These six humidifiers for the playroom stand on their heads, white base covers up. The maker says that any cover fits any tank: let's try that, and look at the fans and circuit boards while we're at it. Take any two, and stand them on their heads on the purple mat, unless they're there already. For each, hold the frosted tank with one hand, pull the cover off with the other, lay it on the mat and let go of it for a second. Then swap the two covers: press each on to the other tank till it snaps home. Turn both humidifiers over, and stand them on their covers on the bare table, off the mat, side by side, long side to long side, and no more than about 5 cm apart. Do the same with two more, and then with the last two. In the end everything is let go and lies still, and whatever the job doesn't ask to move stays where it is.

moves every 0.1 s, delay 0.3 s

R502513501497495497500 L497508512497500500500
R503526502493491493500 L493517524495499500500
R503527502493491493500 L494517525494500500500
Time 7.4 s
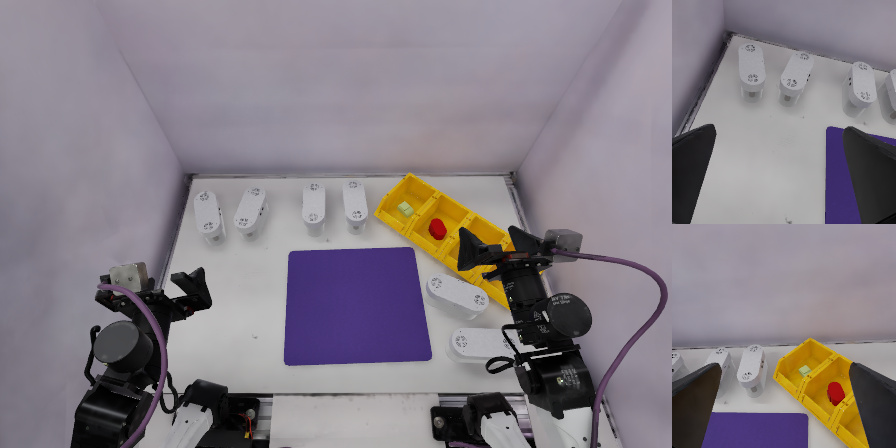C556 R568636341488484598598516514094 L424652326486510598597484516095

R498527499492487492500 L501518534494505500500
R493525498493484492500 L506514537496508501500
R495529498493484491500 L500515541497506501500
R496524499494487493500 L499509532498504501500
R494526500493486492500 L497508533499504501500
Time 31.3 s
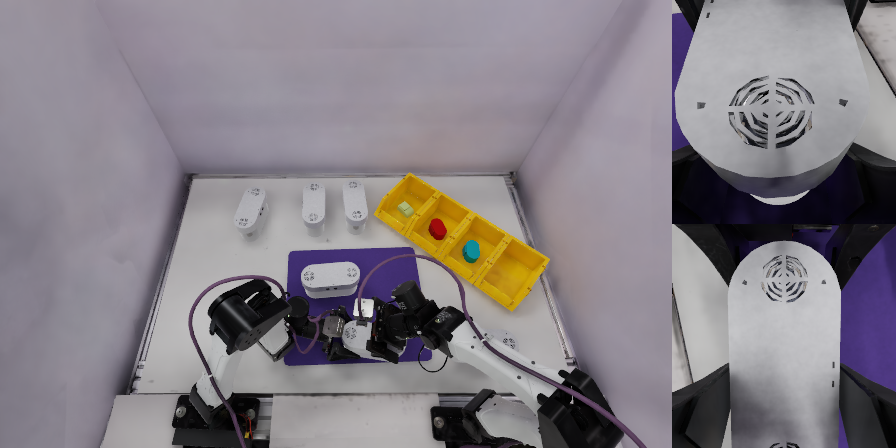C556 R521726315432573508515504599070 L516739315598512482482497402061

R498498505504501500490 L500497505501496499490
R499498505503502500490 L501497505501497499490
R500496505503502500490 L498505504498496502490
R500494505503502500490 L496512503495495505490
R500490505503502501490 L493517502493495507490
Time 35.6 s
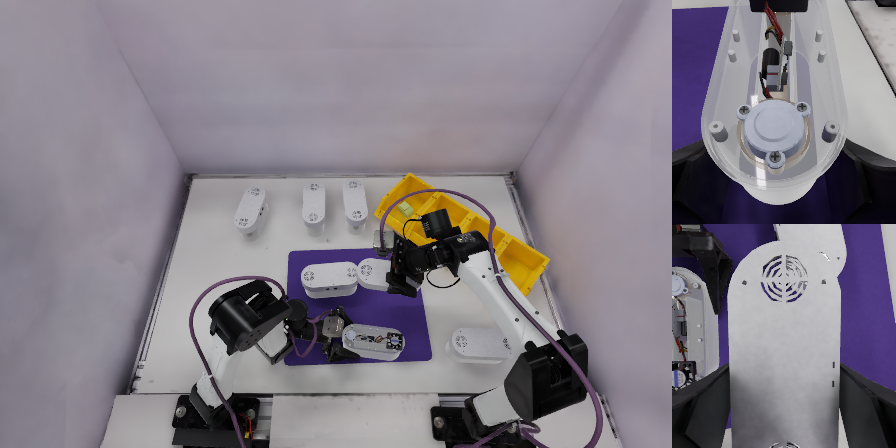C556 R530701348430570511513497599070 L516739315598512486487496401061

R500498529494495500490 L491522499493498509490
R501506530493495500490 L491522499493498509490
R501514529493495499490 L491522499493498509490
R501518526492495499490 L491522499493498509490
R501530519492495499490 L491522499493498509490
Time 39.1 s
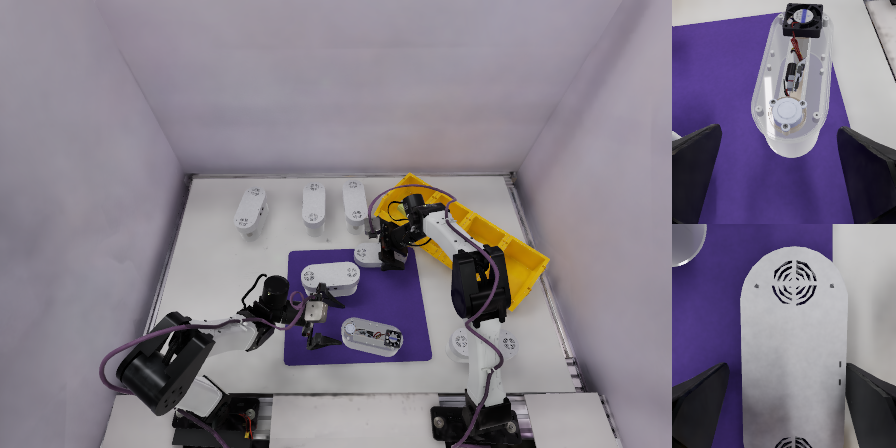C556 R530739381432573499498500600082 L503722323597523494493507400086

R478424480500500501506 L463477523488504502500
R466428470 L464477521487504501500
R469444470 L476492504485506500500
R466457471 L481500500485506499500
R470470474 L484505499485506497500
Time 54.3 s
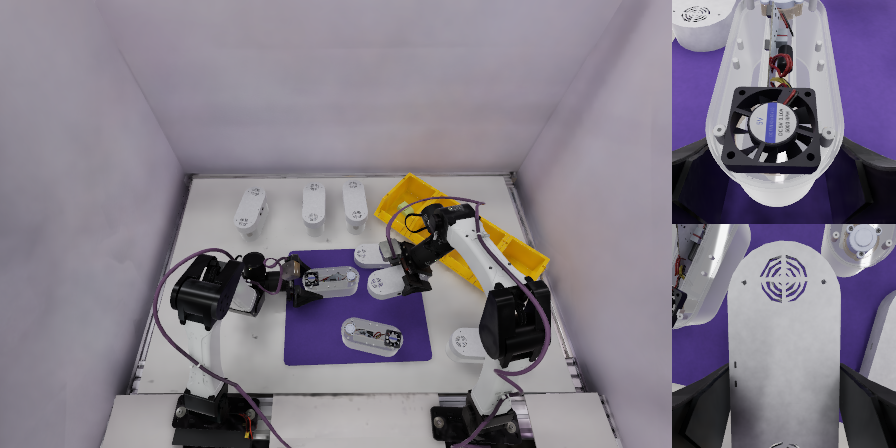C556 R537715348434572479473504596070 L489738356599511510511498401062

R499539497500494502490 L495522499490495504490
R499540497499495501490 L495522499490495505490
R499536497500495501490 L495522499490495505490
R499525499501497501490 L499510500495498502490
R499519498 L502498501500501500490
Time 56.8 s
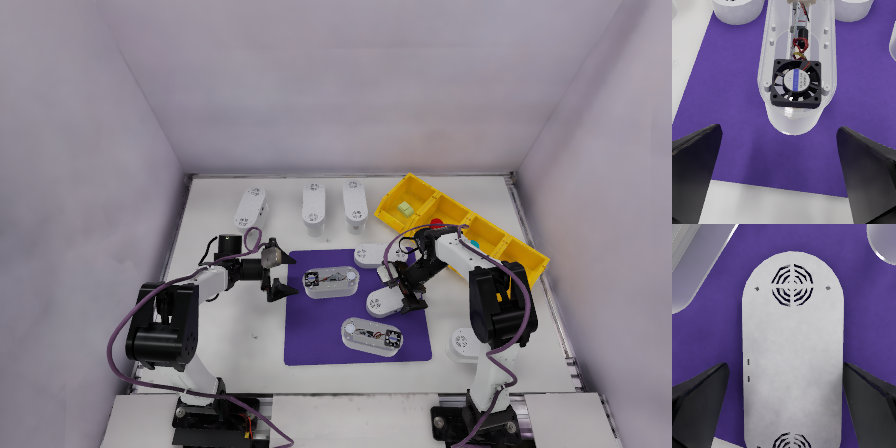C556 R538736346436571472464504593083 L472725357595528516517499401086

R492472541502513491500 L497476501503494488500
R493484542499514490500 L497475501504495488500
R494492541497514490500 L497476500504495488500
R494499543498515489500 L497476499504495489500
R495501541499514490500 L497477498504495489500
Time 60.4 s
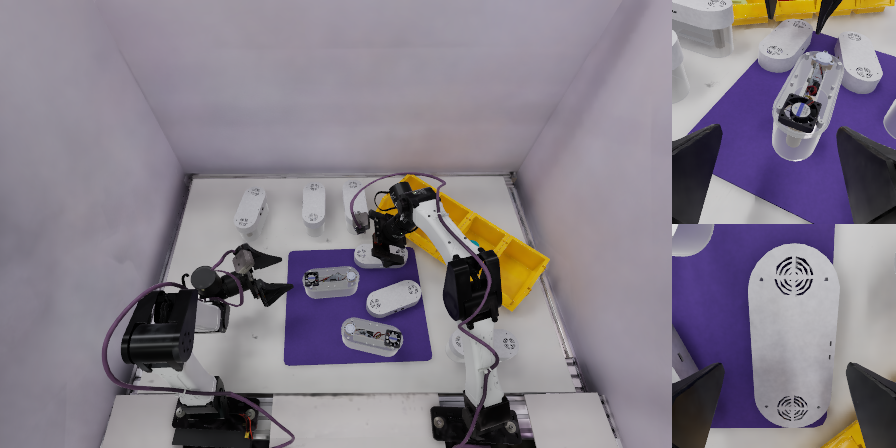C556 R531732380451587498498502600090 L467713356590499543542489410086

R499511506
R500512504
R500511504
R500511504
R500510504
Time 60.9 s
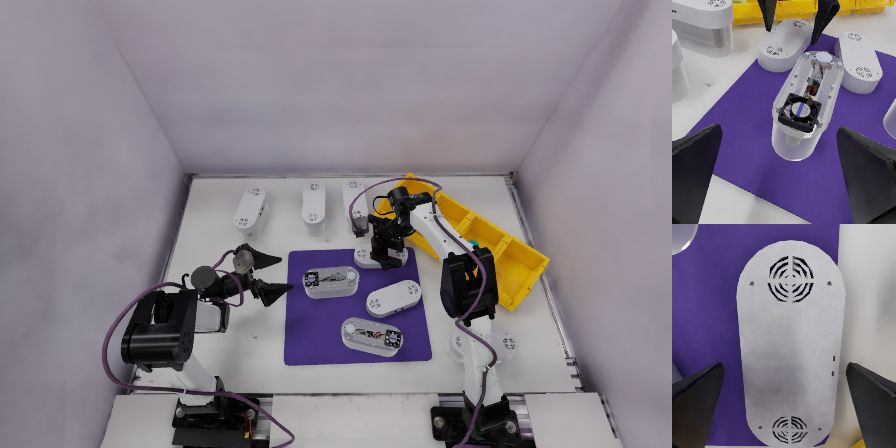C556 R531738381451587497498503600090 L467714356590499543542489410086

R500509504
R500509503
R500508503
R500506503500500500492
R500504503500500500492
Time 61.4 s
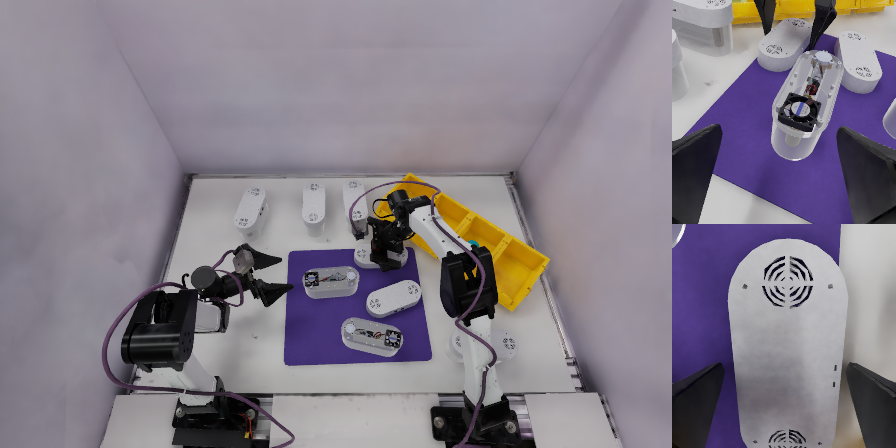C556 R531741381451587498498502600090 L467714356590499543542489410086

R500502502500500500494
R500500503
R500499503
R500499503
R500499503501500500460
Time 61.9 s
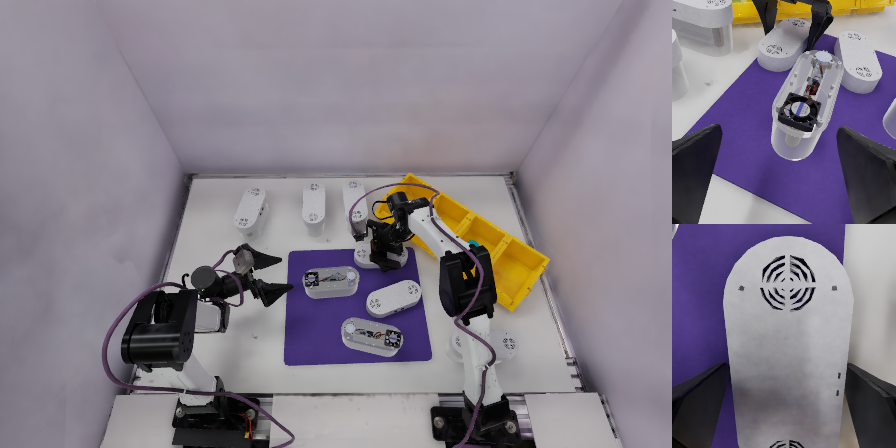C556 R531743381451587497499503600083 L467714356590499543542489410086

R500498503501500500460
R500497503501500500460
R500496501500500500460
R500496501500500500460
R500496501500500500460
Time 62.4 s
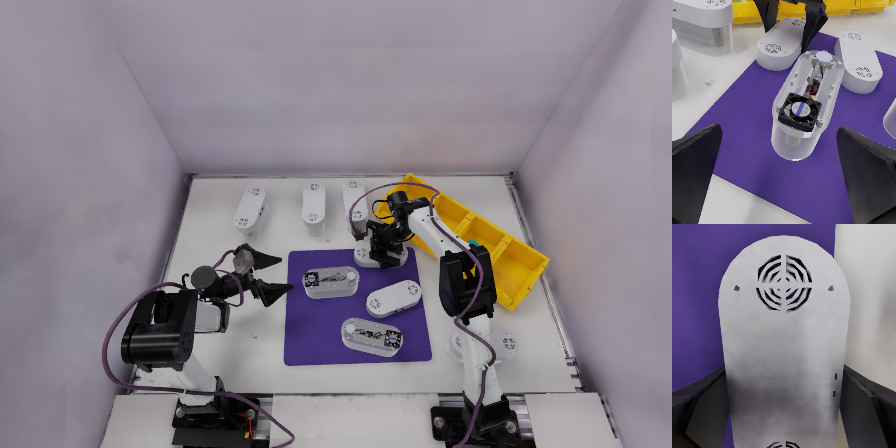C556 R531743382451587498499501600070 L467714356590499543542489410086

R500496501
R500496501
R500496501
R500496501
R501497500
R501498500
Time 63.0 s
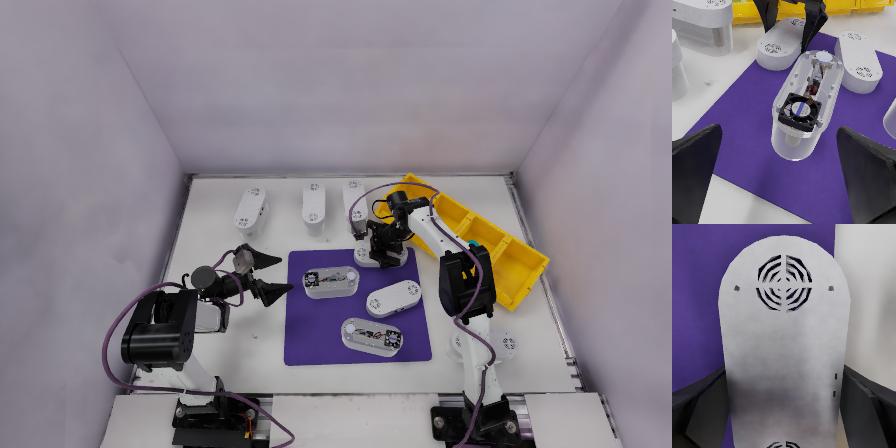C556 R531743382451587498499501600070 L467714356590499543542489410086

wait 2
R500486500
R500473500502500501490
R499454501509499505490
R499440502515498509490
R494424498520498512490
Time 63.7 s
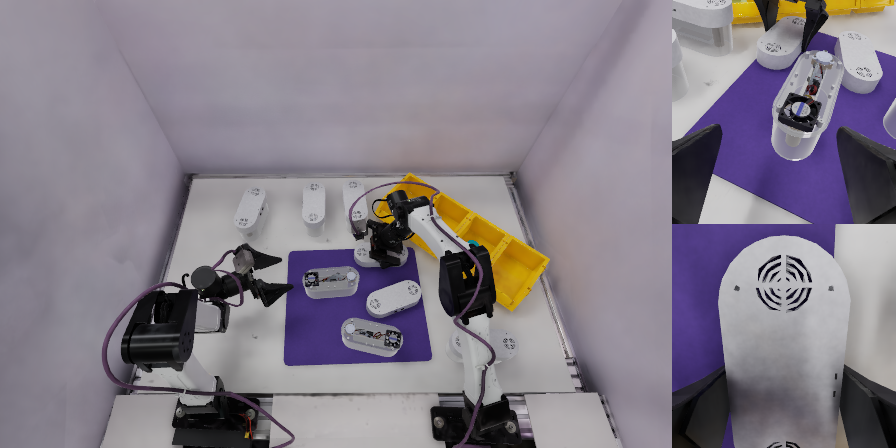C556 R531741382451587498499502600070 L467714356590499543542489410086

R489413499523497515490
R475419494522497515490
R464432487518496513490
R456459479510496508490
R450477475504496505490
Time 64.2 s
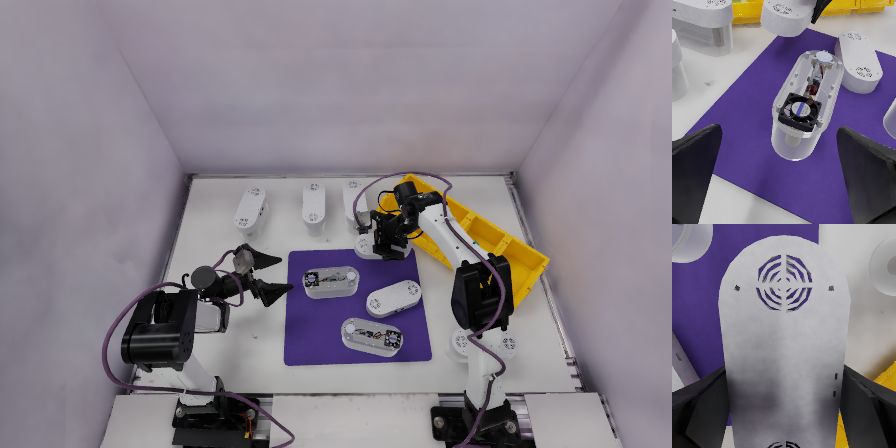C556 R530722380446583509498488599070 L467714356590499543542489410086

R454488475501498503490
R460495477498500500490
R465496478497502498490
R466495480496502497490
R465497480493502495490
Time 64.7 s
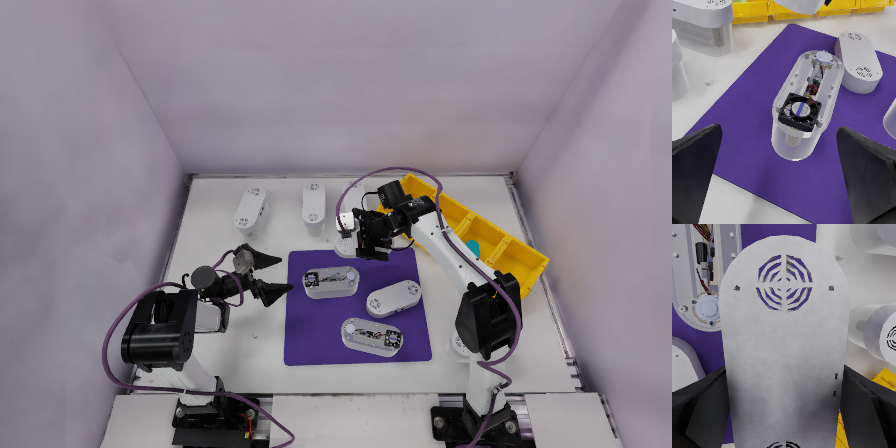C556 R515710372440579512492479598070 L467714356590499543542489410086

R466500483491502494490
R472508484489503493490
R480513483489503492490
R489515486490503493490
R494513491493503495490
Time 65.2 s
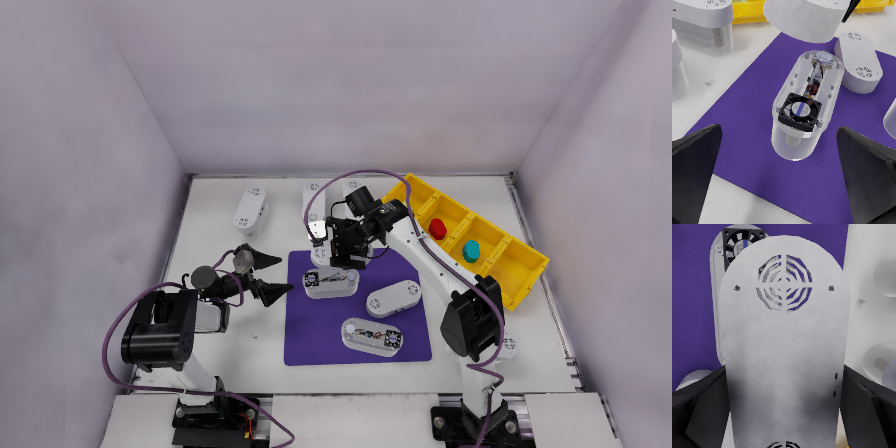C556 R500708364443582506489485598070 L467714356590499543542489410086

R496512495495502496490
R496511497496502497490
R494510498497501498490
R493509497497501498490
R493509497497501498490
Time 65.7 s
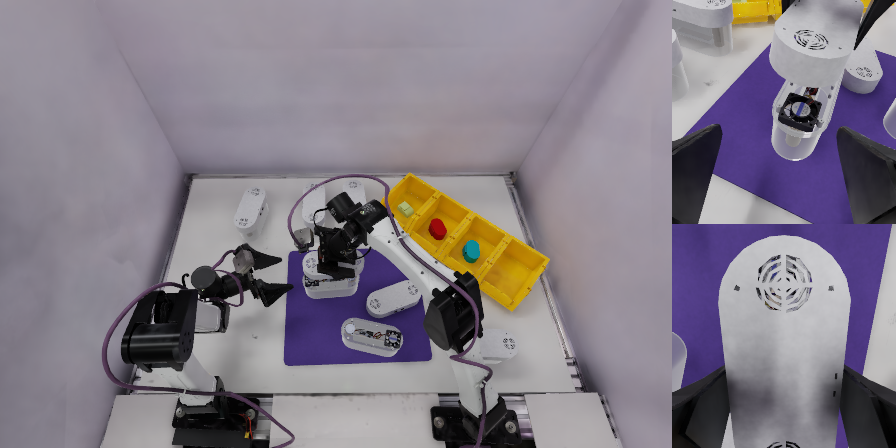C556 R496714359450586498490497599070 L467714356590499543542489410086

R493508498
R495507499
R496504500
R497503501
R497503501
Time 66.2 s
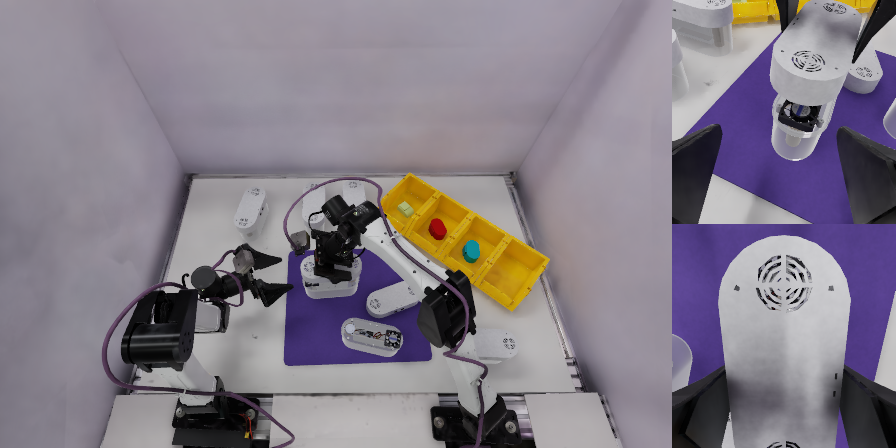C556 R494717358452588494490501599070 L467714356590499543542489410086

R497503501
R497503501
R497503501
R497502501
R498501501
R498499502
R499499502
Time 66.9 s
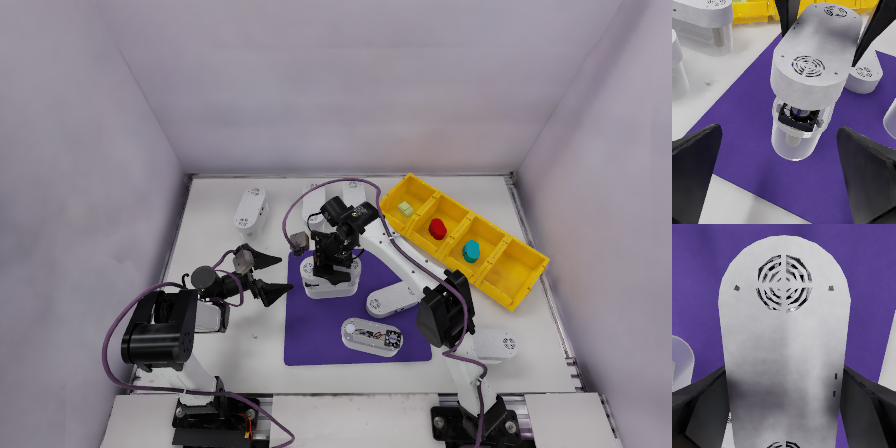C556 R494718357453588494491502600070 L467714356590499543542489410086

hold
hold
hold
hold
hold
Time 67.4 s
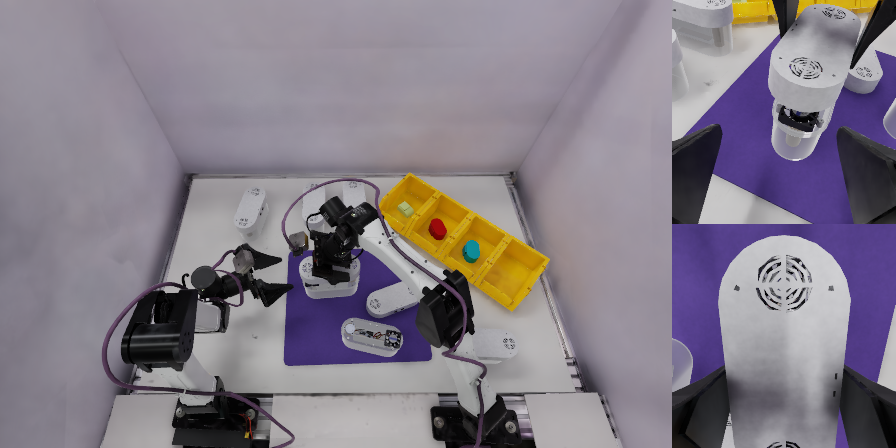C556 R494718358452588495491501600070 L467714356590499543542489410086

R500502499
R500504498
R500505497499499500490
R501507496
R501507495
R501508494
R501506494
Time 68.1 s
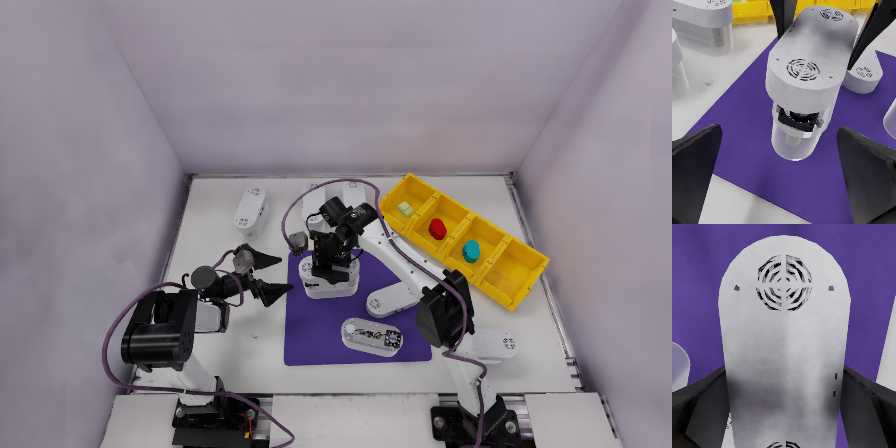C556 R493718358452588495491501600070 L467714356590499543542489410086

R500502495
R500499496
R500498496
R500498496
R500496496
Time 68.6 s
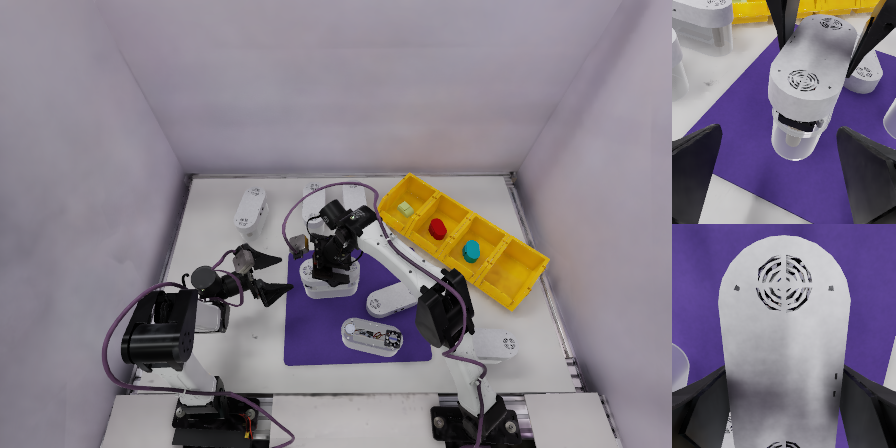C556 R494721358453588494491502600070 L467714356590499543542489410086

R500494497
R500494498
R500493499
R499492500
R499492500
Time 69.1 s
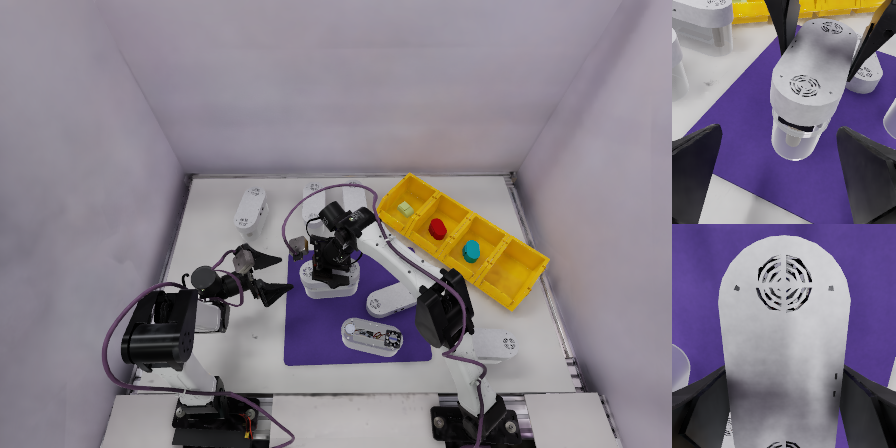C556 R494722357454588493491503600070 L467714356590499543542489410086

R499494500
R500496500
hold
hold
hold
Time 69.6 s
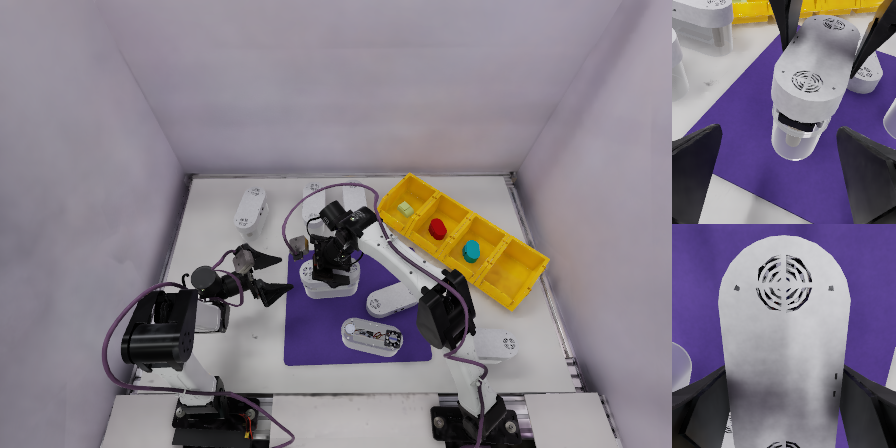C556 R494721357453588494491502600070 L467714356590499543542489410086

R500503500
R499505500499499501490
R500506500
R500508500
R500510501
R500511501
R500510502
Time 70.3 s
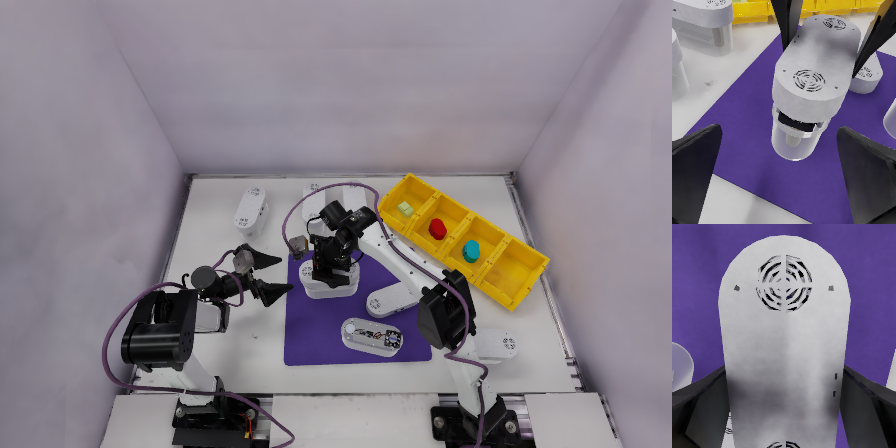C556 R493720356452587493490502599070 L467714356590499543542489410086

R500511502
R500510502
R500509502
R500510502
R500510502
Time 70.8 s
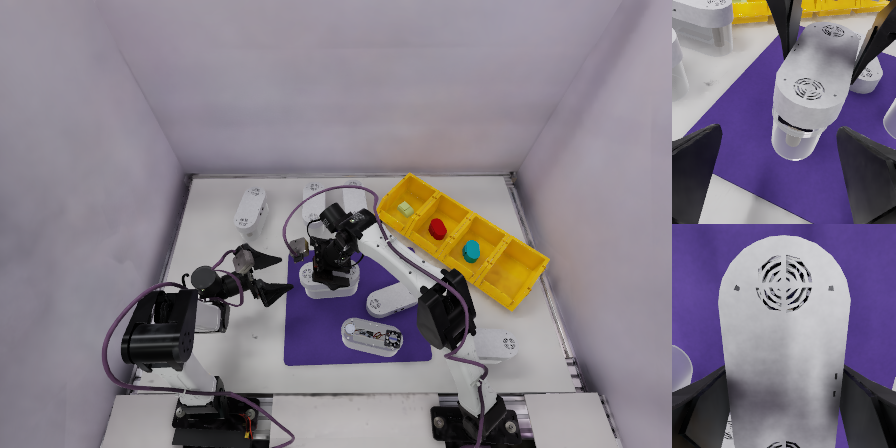C556 R493723356452587492490503599070 L467714356590499543542489410086

R501509502
R501509502
R502509502
R502508502
R502507502
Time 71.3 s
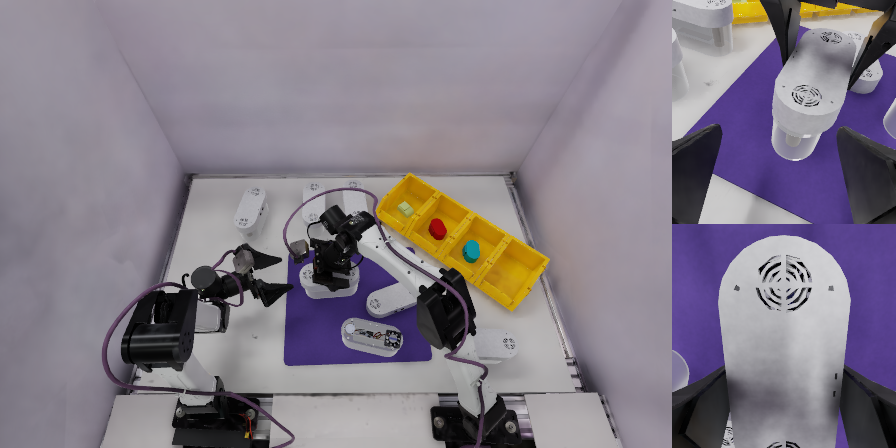C556 R493725356452587492490503599070 L467714356590499543542489410086

R501507501
R501508501
R501509501
R502511501
R501512501
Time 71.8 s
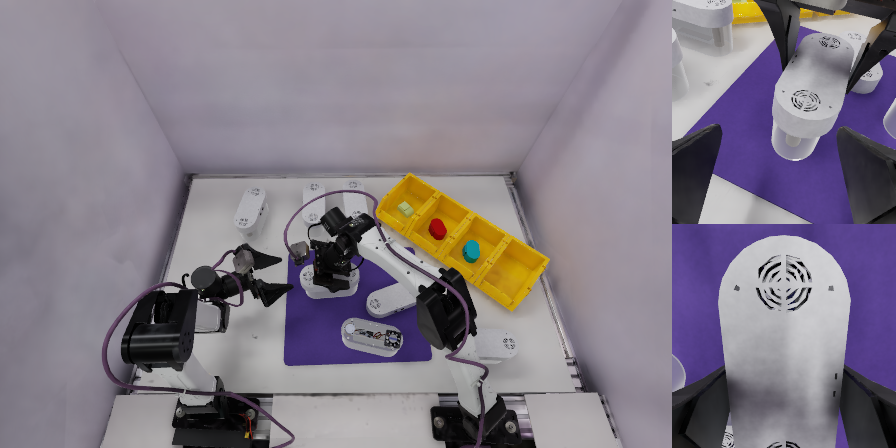C556 R493726356452587493489502599070 L467714356590499543542489410086

R501514501
R500500500
R500500500500500500490
hold
hold
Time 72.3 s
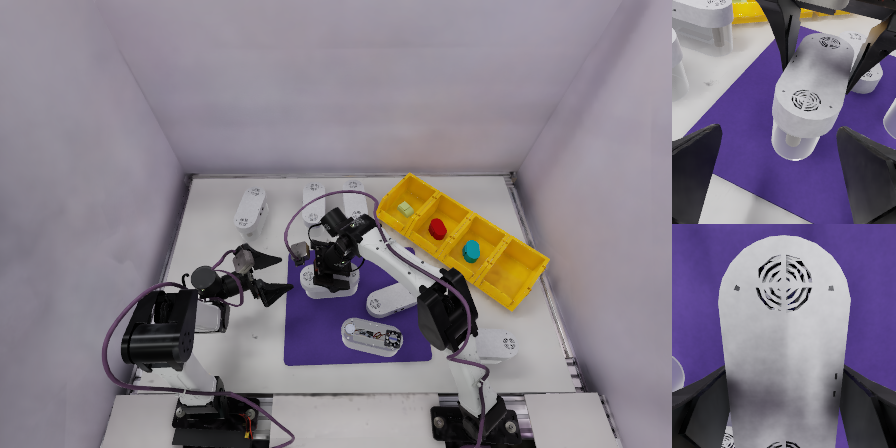C556 R493726356451587493489502599070 L467714356590499543542489410086

R501497501
R501494501
R501493502
R500492503
R500492503
R499495503
R500499502
hold
R500503502
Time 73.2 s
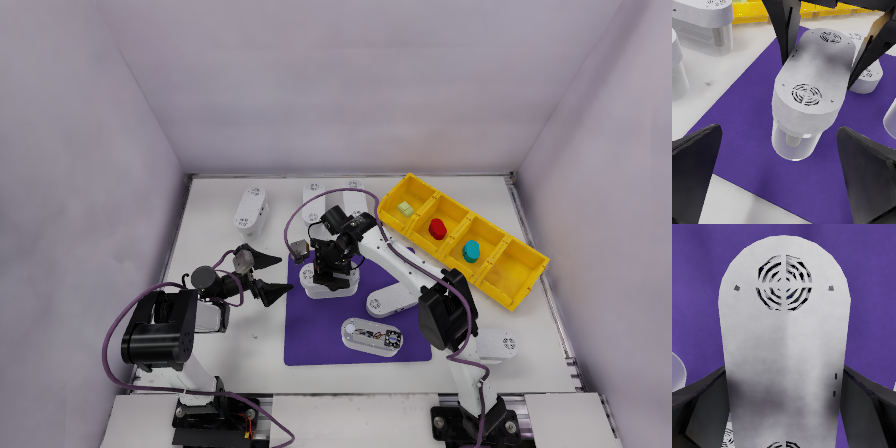C556 R493724356451587493489501599070 L467714356590499543542489410086

R499505502
R499505502
R499505502
R500505502
R500505502
R499505502
R499505502
R499505502
R499504502
R499504502
R499504502
R500504502
R500504501
R500504501
R500504500
R500504500
hold
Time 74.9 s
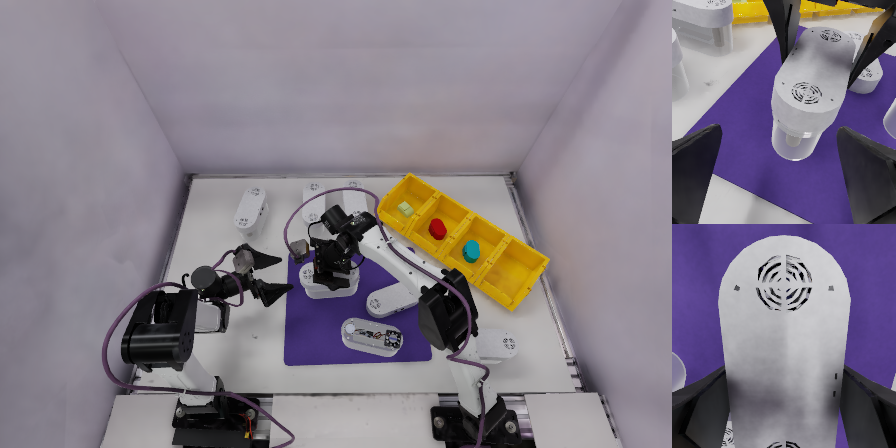C556 R493724356451587494489501599070 L467714356590499543542489410086

hold
hold
hold
R501500500500501500490
R501502500
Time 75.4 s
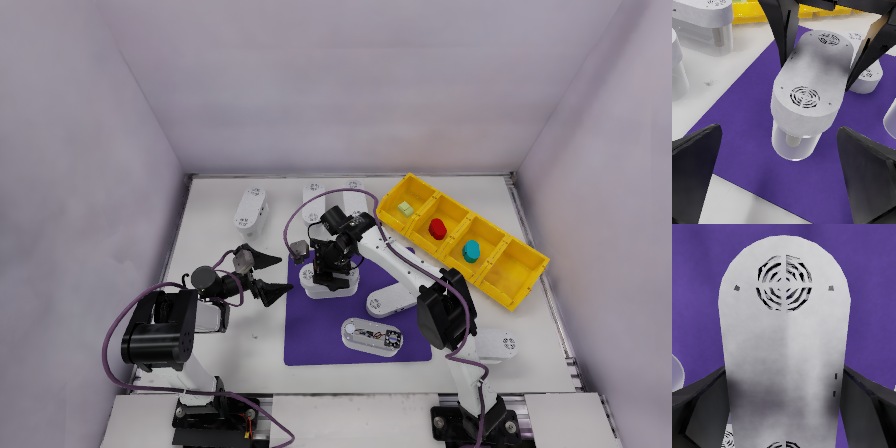C556 R493725357451587493489502599070 L467714356590499543542489410086

R502503500
R503504500
R504506499499501499490
R505507498
R505509497
R506510497499502498490
R506511496498502498490
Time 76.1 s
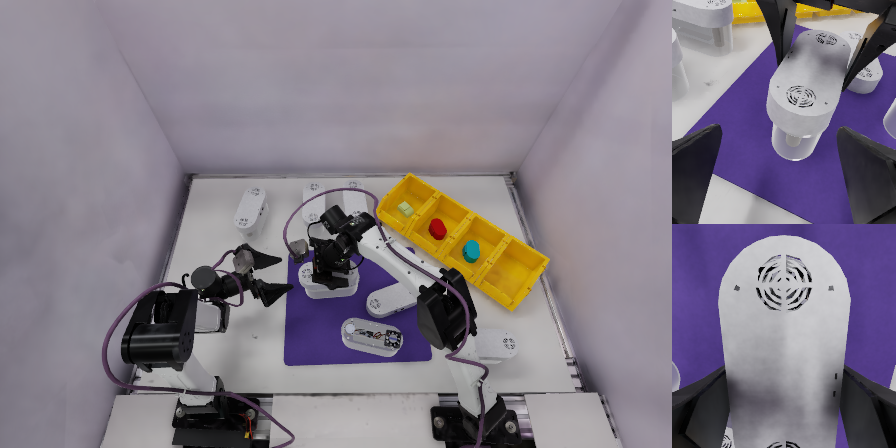C556 R492725357450586494489500599070 L467714356590499543542489410086

R506510497
R507509496498502497490
R508510495498502497490
R508511495498502497490
R509512495497502497490
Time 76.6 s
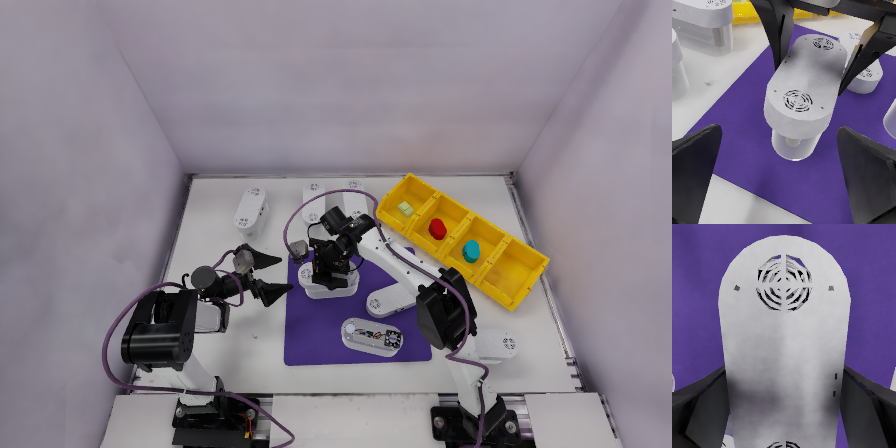C556 R492727358449586495489499599070 L467714356590499543542489410086

R500500500500500500490
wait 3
R500497500
R500494500
R502493499
R505493496499501499490
R508495494497501497490
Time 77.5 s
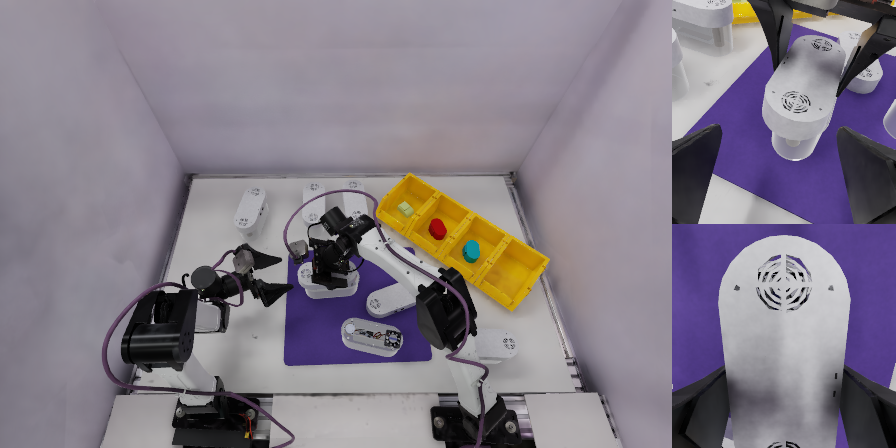C556 R491727358449586496489499599070 L467714356590499543542489410086

R509495492497502497490
R508494493497501497490
R507494495
R506494496
R505494498
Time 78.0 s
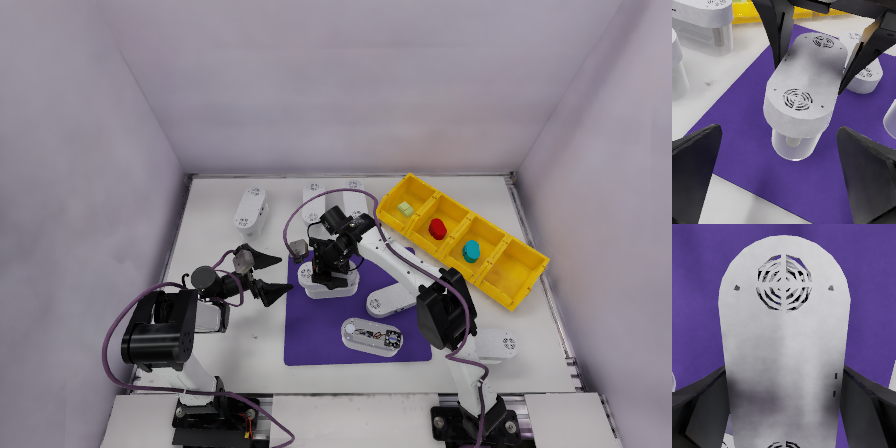C556 R492726358449586495489499599070 L467714356590499543542489410086

R504496498
R504498498
R504498499
R504498499
R504498499
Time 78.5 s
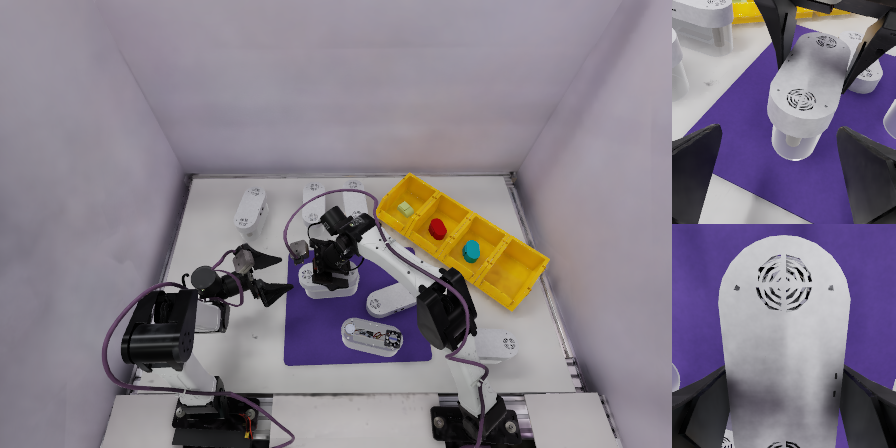C556 R492726357450586494489501599070 L467714356590499543542489410086

R504498499
R504498498
R504498499
R504498499
R504498499
R504498499
R504498499
R504498499
R503498499
R503498499
R503498500
R502498500
R501499500
R498498501
R497498501
R497498501
R497499500
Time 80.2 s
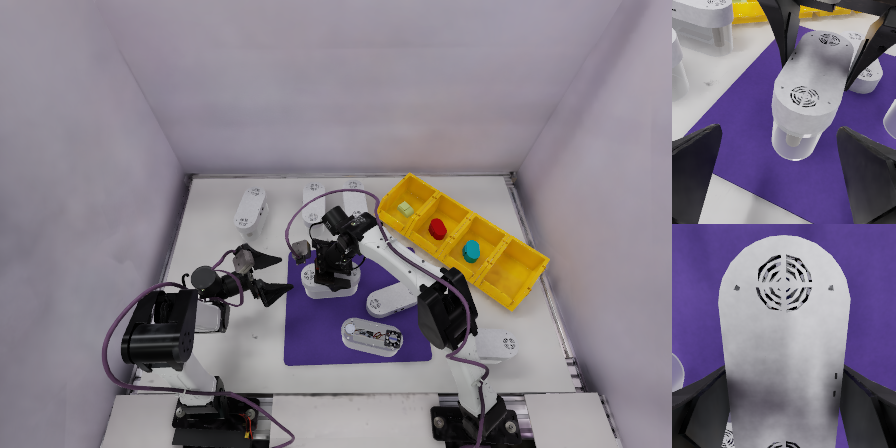C556 R494726357452587493490502599070 L467714356590499543542489410086

R497500500
R497500500
R497500501
R497500500
R498500500
hold
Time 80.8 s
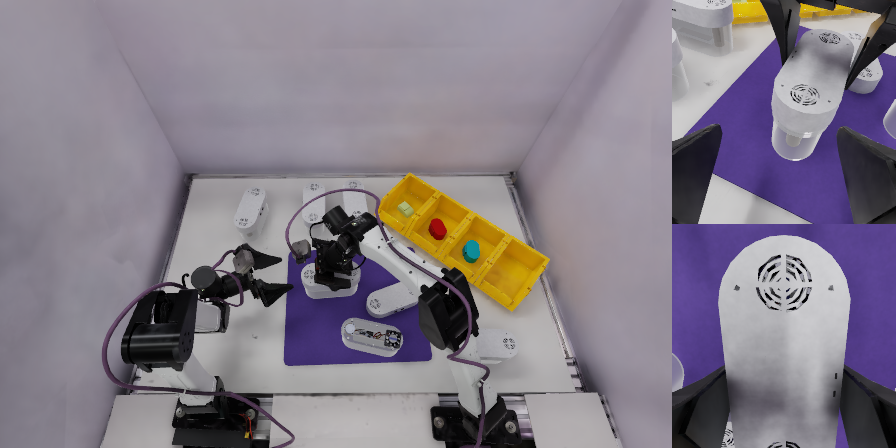C556 R494726357451587494490502600070 L467714356590499543542489410086

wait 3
R500502500
R500503499
R500504499
R500504499
R500503500
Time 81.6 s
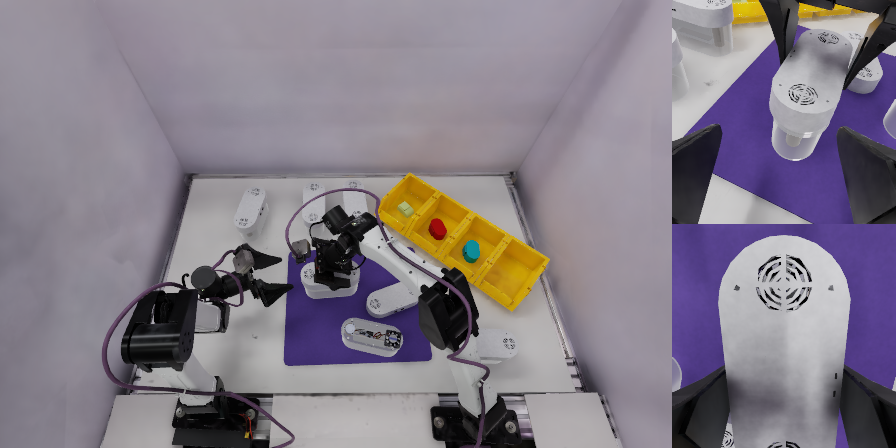C556 R494726357451587494490501600070 L467714356590499543542489410086

R500502500
R500503500
R500505500
R500506500
R500507500
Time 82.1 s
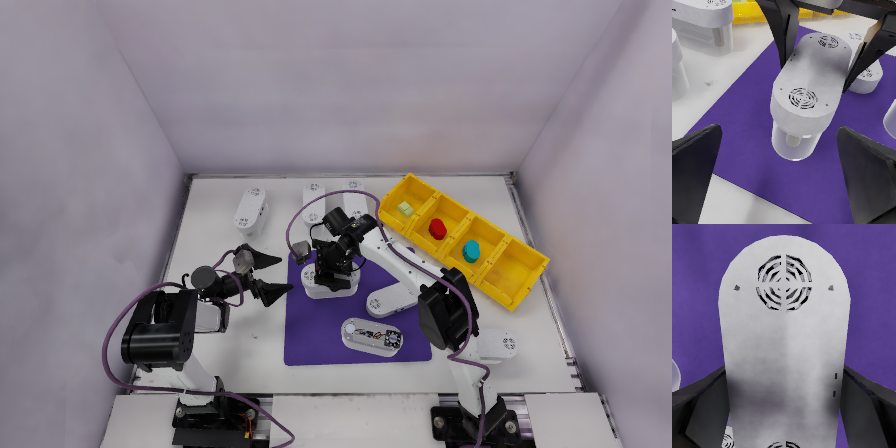C556 R494727357451587494490501600070 L467714356590499543542489410086

R500508500
R500510500
R500511500
R500512500
R500512500
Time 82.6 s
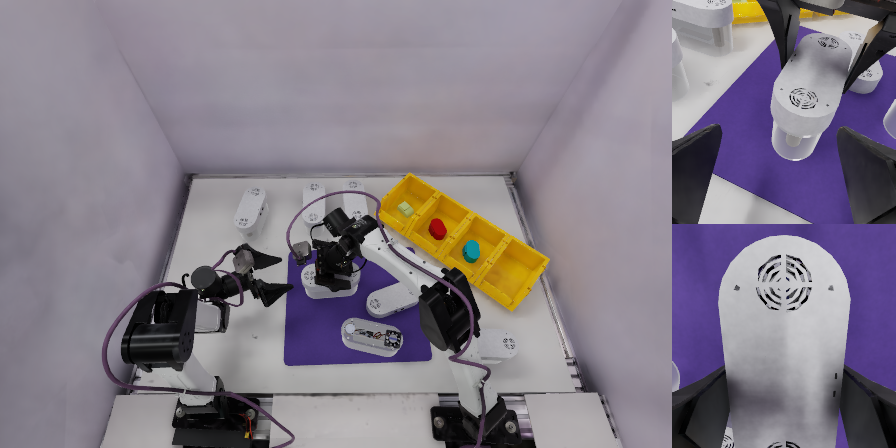C556 R494727357450587495490501600070 L467714356590499543542489410086

R500500500500500500490
hold
hold
hold
hold
